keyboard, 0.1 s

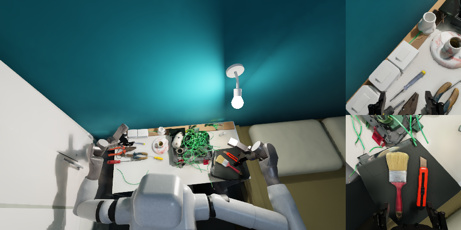R 411 1107 264, -18 98 4, 61 8 79, 69. L -309 1131 416, 42 78 46, 72 2 -69, 70. Camera 1265, 0 88 47, 100 0 0

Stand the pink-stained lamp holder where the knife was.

R> a1 r1 w1 L> d15 f2 s3 k2 e5 j2
